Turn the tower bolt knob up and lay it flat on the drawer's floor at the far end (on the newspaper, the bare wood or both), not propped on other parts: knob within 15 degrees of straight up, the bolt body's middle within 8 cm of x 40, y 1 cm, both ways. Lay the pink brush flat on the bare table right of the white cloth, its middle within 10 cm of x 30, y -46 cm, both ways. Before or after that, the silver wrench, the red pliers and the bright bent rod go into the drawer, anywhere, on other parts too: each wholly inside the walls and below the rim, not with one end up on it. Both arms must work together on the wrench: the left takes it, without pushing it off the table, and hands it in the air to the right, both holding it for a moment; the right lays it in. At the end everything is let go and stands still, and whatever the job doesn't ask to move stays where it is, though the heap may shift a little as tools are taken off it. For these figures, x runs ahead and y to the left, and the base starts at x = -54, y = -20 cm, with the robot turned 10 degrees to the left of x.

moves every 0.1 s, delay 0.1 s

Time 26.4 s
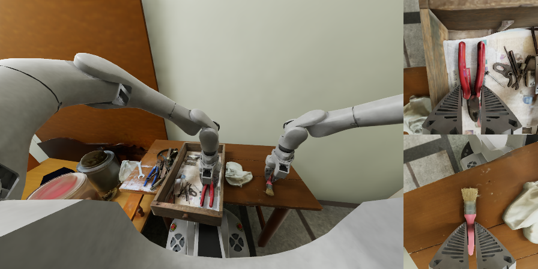C531 R592644360505599512409499542016e626518287 L507641351502600508402501519049e442501327 E500530

hold
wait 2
R500500500500500500521 L500500500500500501514
R500500500500500500521 L500500500500500501511
R500500500499500500512 L500500500500500500506
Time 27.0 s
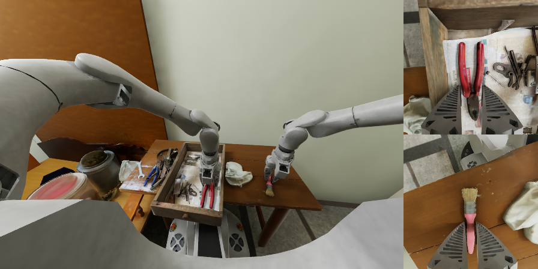C531 R593644360505599512409500542029e626518287 L507641351502600508402500519057e442501328 E500530

hold
R498500499
R497499500
R497499500
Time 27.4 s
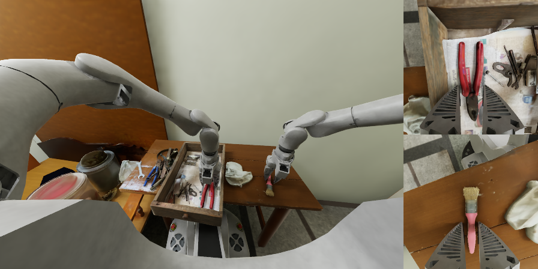C531 R593644360505599511409500542035e625518288 L507641351502600508402500519059e442501327 E500530

R498496501 L500496499
R499493500 L500491500
R499485501 L498482502
R498479502 L495475503
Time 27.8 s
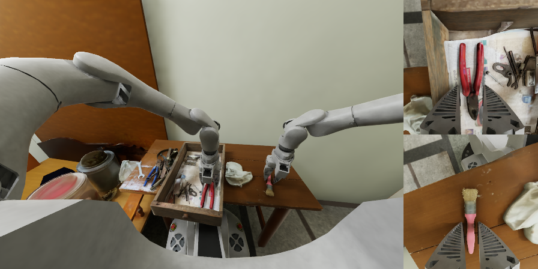C531 R593643360505599510409500542035e625517288 L507639351502600508402500518059e441499327 E500530

R493476503500502501500 L487473506501498501495
R488475504499503501500 L480474509501496501495
R481477507498504502500 L475476512502494500490
R477480507498504502500 L471479513502493500490
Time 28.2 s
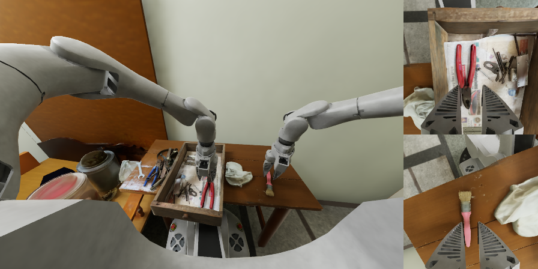C531 R588634360503600508411499545035e625515288 L502630352501600509401500515052e436493324 E500530

R478482508498504501500 L468482513501493500490
R477484507497505502500 L467484513501493500493
R476485506497505502500 L465488511502493501500
R477486505497505501500 L465491511502494501500e480489488
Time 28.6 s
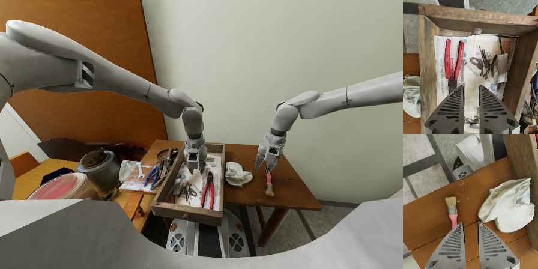C531 R576626363499600504414497552035e621511294 L487623357499599510400499504038e425488320 E500530

R476488505497505502500 L465492512502494500500e480490487
R475490505496504502500 L467490513502494500500
R474493504496504502500 L466491512501494500500
R473496503497505501500 L465492512502494500500
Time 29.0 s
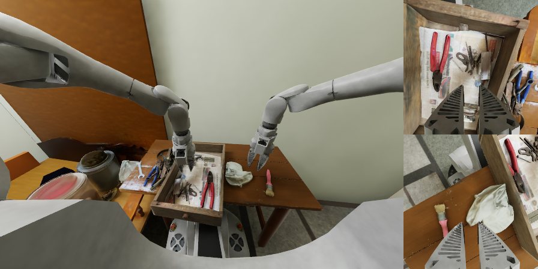C531 R566622364495600500418496557035e617509300 L475621361498599512400499496038e418486316 E500530

R473498503497505501500 L464493513502493500500
R472498503496505502500 L464493511501493500500
R472499503496505502500 L463496511502493501500
R472499503496505502500e482495517 L463498512502493501500
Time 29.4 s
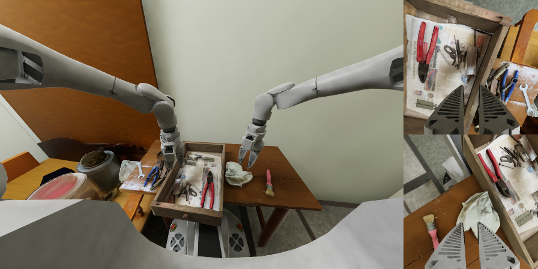C531 R551620366490599495423495563035e611508307 L459619365496599513401498485038e408486310 E500530

R472499503496505502500e481494516 L464499511502494500500
R472499505497504502500 L463500512502494500500
R470499505497504502500 L465501511501493500500e488502490
R470499504497505502500 L465501511501493500500
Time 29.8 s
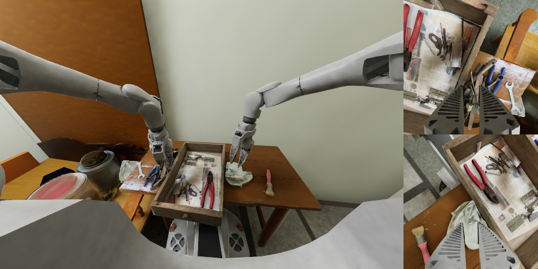C531 R539619368485599491427495569035e604508313 L444621369494599514403498475038e402488306 E500530

R471499503497505502500 L465502512502494500500
R471499502496505502500 L465505511502494500500
R471499502496505502500 L465508509502493500500
R471499502496504502500 L466509509501493500500
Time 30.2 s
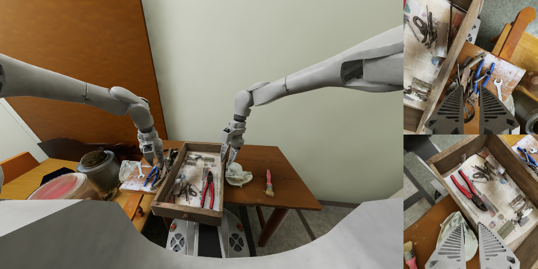C531 R528618369481597488432496573035e598509318 L432623372493599516405498468038e398490303 E500530

R471499502496504502500 L466510509501493500500
R471500503496505502500e479502511 L465512507501494501500
R471500502496505502500e479502510 L465512506501494501500
R471499504497505502500 L465512507501493500500
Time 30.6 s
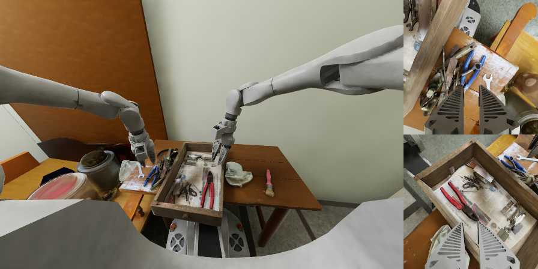C531 R514617370476596484438497578035e589512323 L417627377490598517409498458038e394493301 E500530

R469498504497505502500 L466513507501493500500
R471499502496504502500 L466513505501494500500
R483501500497502501500 L479509502500497500500
R485501500498503501500 L485511501500497500500
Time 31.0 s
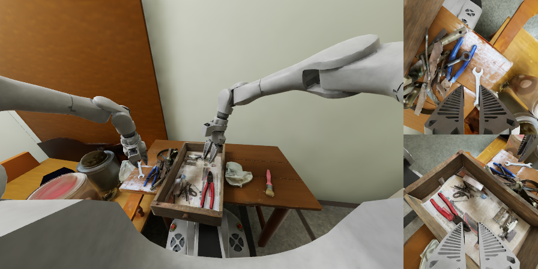C531 R503616372472594482442498582035e582514326 L405631379489598518413499451038e393496301 E500530

R480499501498504501500 L487515502
R480499502498503501500 L486515502500498501500
R485499501498502501500 L491514501
R489500499498502501500 L496513501e499510503
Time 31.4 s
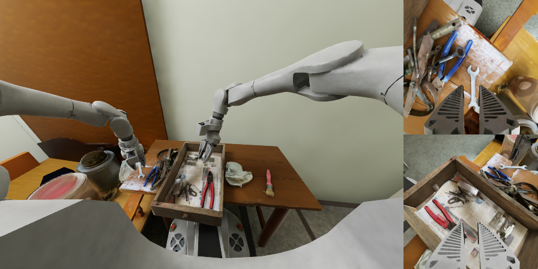C531 R496615373469593481446499584035e578516327 L401637380489598517414499448038e393499302 E500530

R490500499 L497511500e498509502
R492500500498501500500e491496502 L496511497
R493499500e491495502 L496508500
R494497502500500500500 L497507501
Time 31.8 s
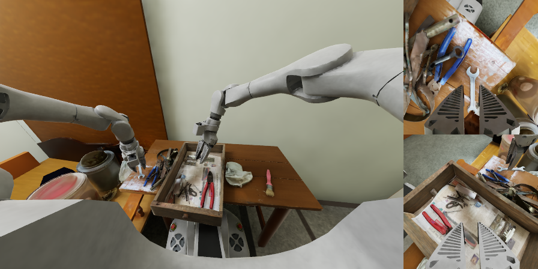C531 R492616373468592479448501585035e575517328 L401641380489598517414499449038e393502303 E500530

R494497501500501501500 L497507501
R495498501 L498507501
R496498502 L498505501
R497498501 L498502501
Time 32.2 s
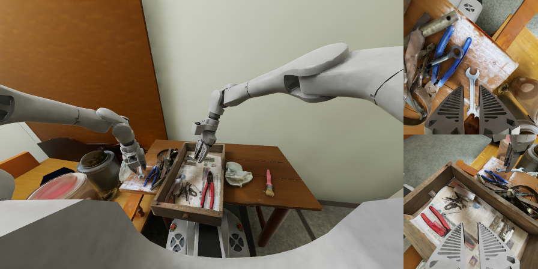C531 R490615373467592480448500586035e574516328 L401643380489598517414499448038e394503304 E500530

R498498501 L498500501
R498499500 L498500502
L498500502
hold
hold
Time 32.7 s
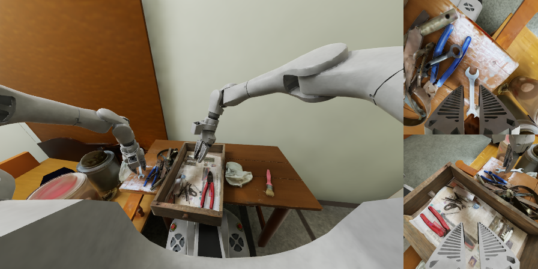C531 R490615373467592480448500586035e573516328 L400643380488598517414499448038e394503304 E500530

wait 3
L500500500500500500488
L500501499500500500488
L499502499
L499503500
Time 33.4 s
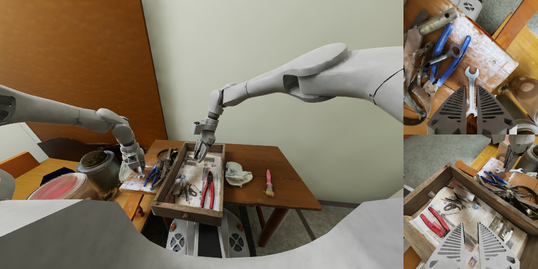C531 R490615373467592480448500586035e573516328 L400643380488598518414499449026e394503304 E500530

L499504499500500499500
L499504499
L499504499
L499503499
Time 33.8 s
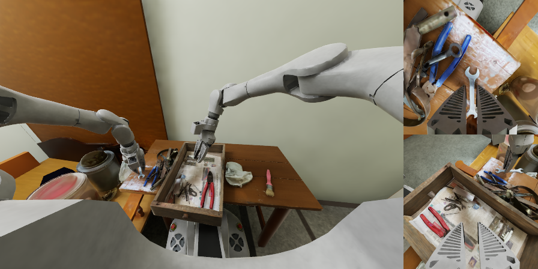C531 R490615373467592480448500586035e573516328 L400645380489598518414500448026e394504305 E500530

L500503499
L500503499
L500503499
L500500500
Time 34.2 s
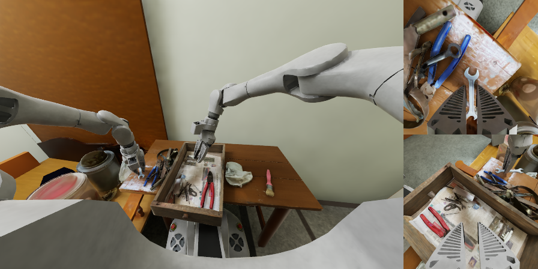C531 R490615373467592480448500586035e573516328 L400645380489598518414500448026e394504305 E500530

hold
L500499499
hold
L500498499
L501498499
L500498499500500500474
L500499499500500500474
L500499499500500500490
L500499499500500500490
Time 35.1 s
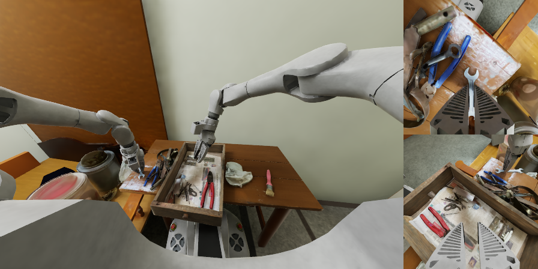C531 R490615373467592480448500586035e573516328 L400645380490598518414500449011e394504305 E500530

L500499500500500500490
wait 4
L499497501
L499494501
L499486502
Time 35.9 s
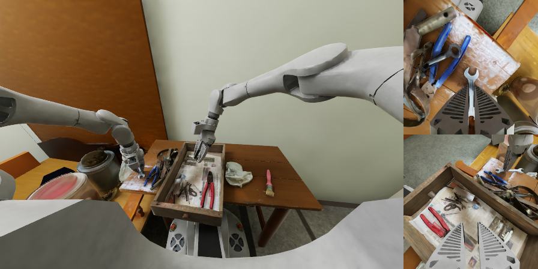C531 R490615373467592480448500586035e573516328 L400644380489598518414500449011e393503304 E500530

L500479503
L507474502500505500490
L513472500500509500490
L519473497500513499490
